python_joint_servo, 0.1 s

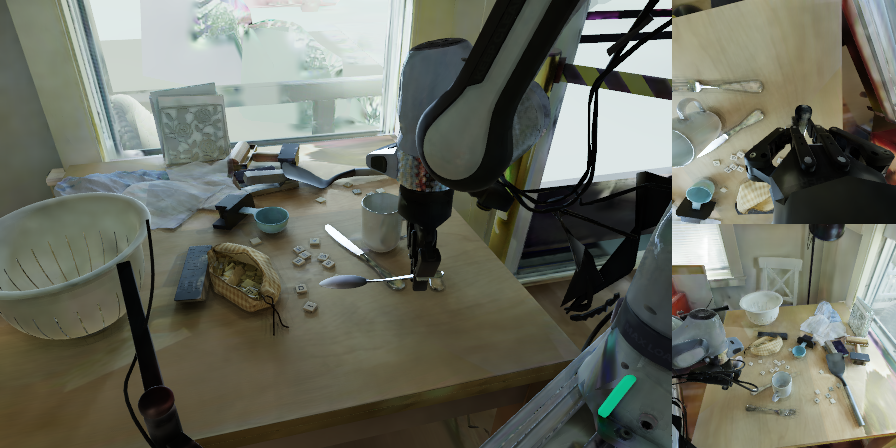R joints 5 -6 10 -170 3 161 -40, 301 83 92, -5 1 -100, -79 61 4, 20. Camera -61 539 558, 65 -53 -54, -63 -78 0
arm.servo_j([0.086, -0.109, 0.183, -2.959, 0.060, 2.812, -0.694])
arm.gripper.move(0.020)

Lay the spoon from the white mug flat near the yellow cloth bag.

arm.servo_j([0.111, 0.030, 0.191, -3.024, 0.127, 3.087, -0.879])
arm.gripper.move(0.000)
